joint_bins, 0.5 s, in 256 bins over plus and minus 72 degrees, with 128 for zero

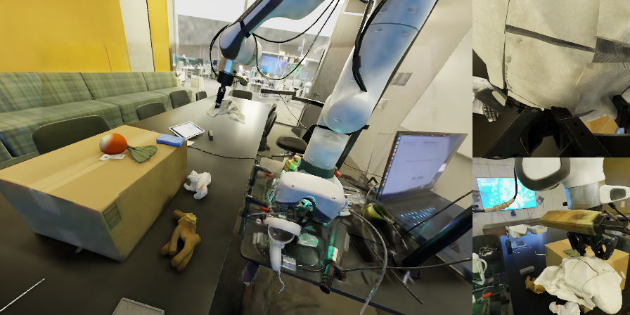R joints -11 -3 -12 -135 10 141 -49, 496 -197 422, 18 5 -98, -30 96 -1, 44. Camera 198 563 625, 17 -84 -52, -95 -28 15

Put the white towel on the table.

128 128 128 128 128 128 128 13
